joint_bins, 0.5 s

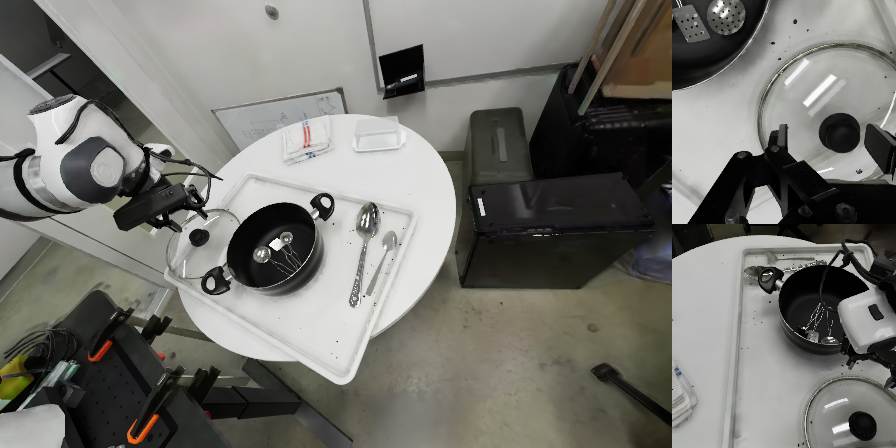R joints -10 32 23 -139 -30 167 -21, 436 170 163, -3 9 -100, -87 49 7, 66. Camera 391 -463 604, 35 49 -80, 52 -81 -26

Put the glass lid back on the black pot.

146 134 123 129 126 137 143 191
